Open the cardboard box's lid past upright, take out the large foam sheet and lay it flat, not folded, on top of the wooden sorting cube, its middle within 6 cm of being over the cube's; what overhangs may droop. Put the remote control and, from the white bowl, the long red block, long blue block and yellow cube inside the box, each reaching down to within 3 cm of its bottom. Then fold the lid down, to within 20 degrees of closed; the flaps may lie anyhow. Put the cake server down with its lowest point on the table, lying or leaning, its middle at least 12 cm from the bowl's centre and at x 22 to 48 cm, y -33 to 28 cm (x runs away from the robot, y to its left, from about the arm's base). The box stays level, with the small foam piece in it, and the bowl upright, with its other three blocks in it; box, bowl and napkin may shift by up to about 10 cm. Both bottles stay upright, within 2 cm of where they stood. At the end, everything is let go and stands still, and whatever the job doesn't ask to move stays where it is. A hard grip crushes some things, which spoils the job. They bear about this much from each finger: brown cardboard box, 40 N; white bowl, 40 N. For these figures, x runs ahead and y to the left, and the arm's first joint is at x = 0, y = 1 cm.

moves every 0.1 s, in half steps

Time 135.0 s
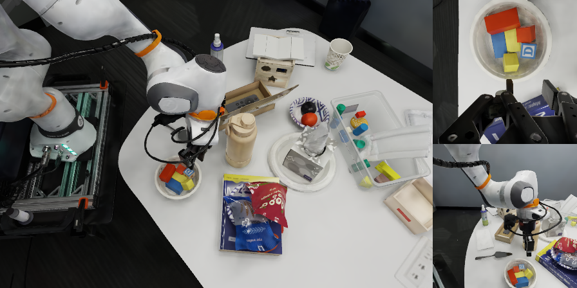C562 R481697335484596476562529573043e401558364

R479534477498506506500
R483536483498504506500
R487532485
R489528485
R489524487
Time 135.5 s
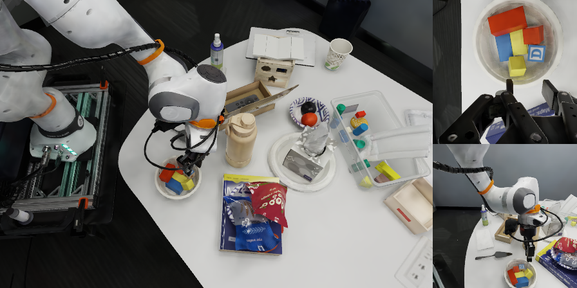C562 R479702332481595475563531571043e405559364

R489522487
R489522487
R489518489502502502500
R490514493
R492510495
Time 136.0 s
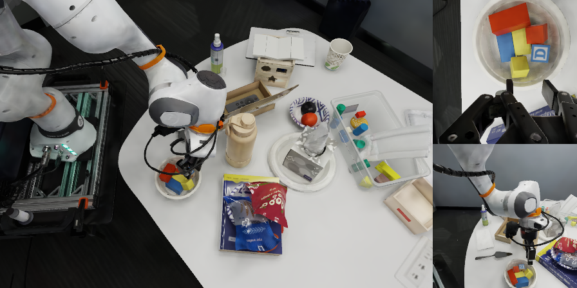C562 R478705330481595475563531571043e407560363

R492506497
R492506499
R492506499
R492506501
R494504502
R496502504
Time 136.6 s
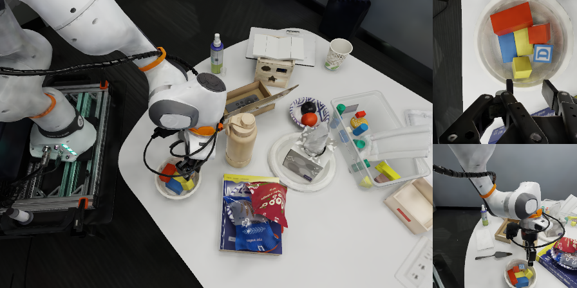C562 R478705329480595475564532570043e407560363

R496500506
R496500504
R496500504
R496500502
R496500502
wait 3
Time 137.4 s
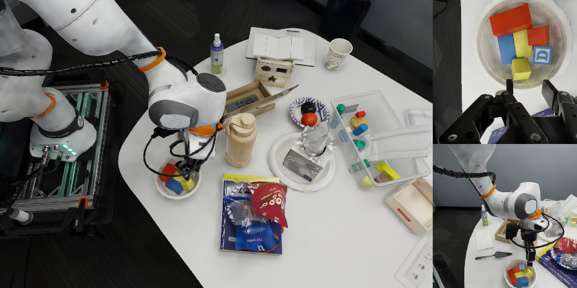C562 R477706330480595476564531570043e407560363

hold
hold
hold
R494514496498500498500
R488530493496498498500
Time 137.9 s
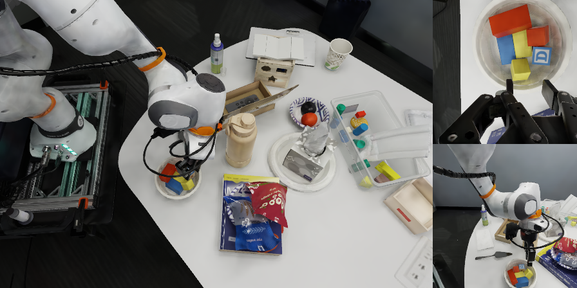C562 R477706330480595476564531571043e407560363

R483544487
R485552481
R489552479
R497538480494502500500
R499532482494502500500
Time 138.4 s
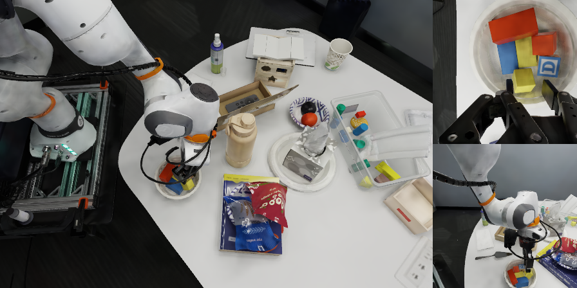C562 R474713329481595477562530572043e411562362

R501526484494502500500
R503526482494502498500
R503520484494502498500
R503520484494504500500
R501522484494504500500
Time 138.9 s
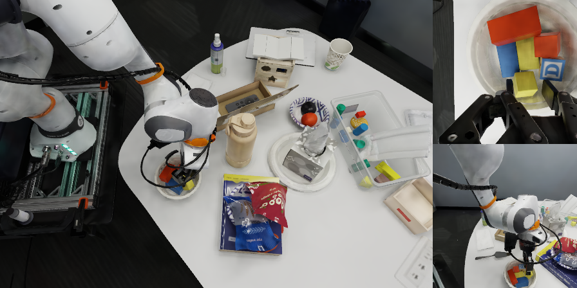C562 R473716328481595477563530572043e413563361

R501524484494502500500
R503524484492502501500
R503520486492502501500
R503516488494502500500
R505510488494502500500
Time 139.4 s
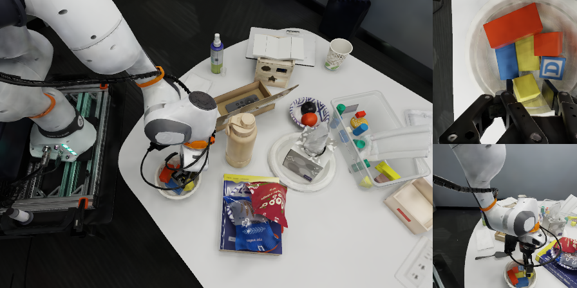C562 R473719328481595477563530572043e415564361

R505510488494502500500
R505508488494502500500
R505508488494502500500
R507508490
R508504494
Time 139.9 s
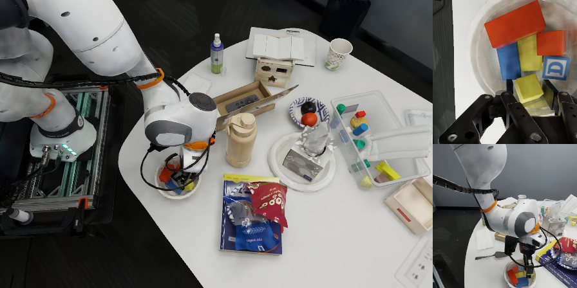C562 R473720327480595475563531571043e415565361

R508502495
R506500500
hold
hold
hold
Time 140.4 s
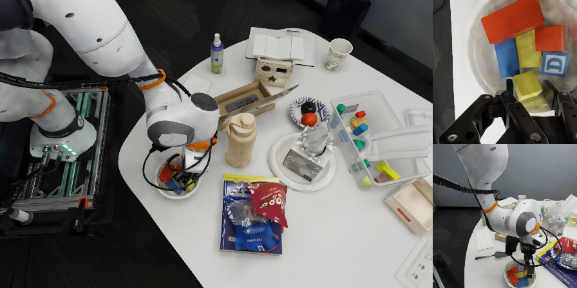C562 R474720326481595474563532570043e417566361

hold
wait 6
R498498500502484504500
R498498500506470508500
R498498500507468510492
R498498502506472508492
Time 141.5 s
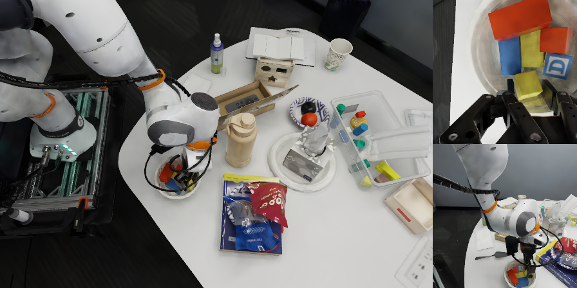C562 R474720326481594474555533577037e417566361

R498498502504482506482
R496498500504488504487
R496498500504492502471
R496498500504494502473
R496498500502496502473
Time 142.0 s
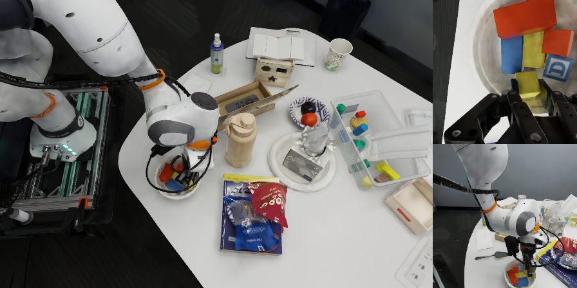C562 R474720326481594474550533580030e416565361

R496498500502496502473
R502474506
R507450512
R507412518
R507382522502500498490
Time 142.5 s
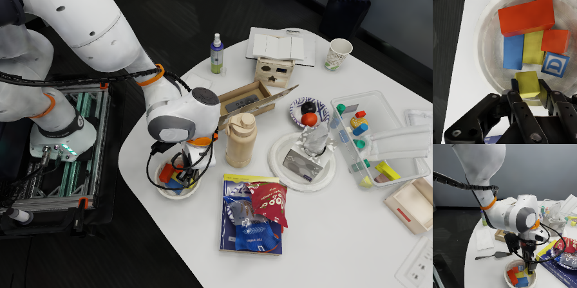C562 R475714327481594473548533581030e412563361

R507392548504494494490
R503414572507488492490
R494442595509482489490
R485470579508488494490
R487482583508486494490
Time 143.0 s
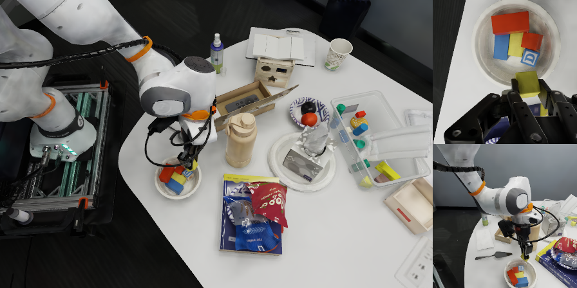C562 R477701337488596474542529586030e399557364

R493486587509484491490
R500486600511480487490
R501490582509486489490
R499488586509484487490
R502486590511484487490
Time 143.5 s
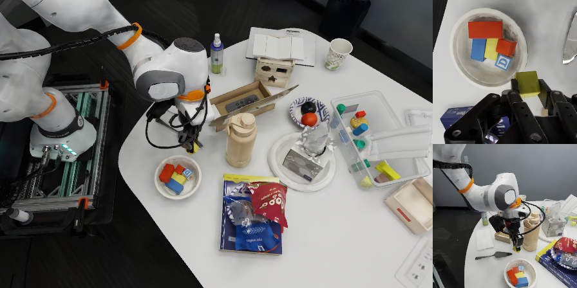C562 R478699351496597476533524591030e394555367

R504484600511480485490
R501486582509484489490
R503486584511484489490
R508488588511482487490
R512486597513478485490
